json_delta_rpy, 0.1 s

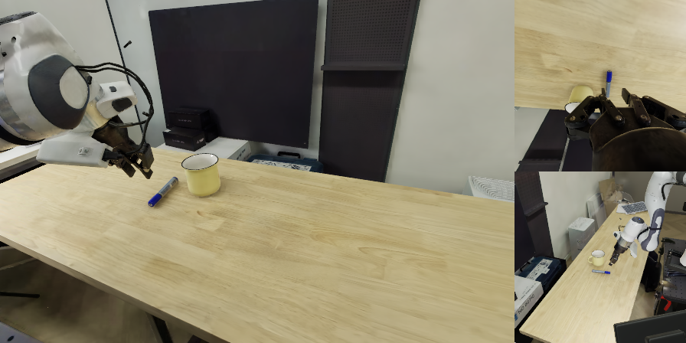R 506 128 104, 40 4 -91, -9 100 0, 45. Camera 87 -340 391, 81 33 -48, 34 -94 -7

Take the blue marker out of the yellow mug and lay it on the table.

{"arm": {"position": {"x": -0.1, "y": -0.1, "z": -0.7}}}
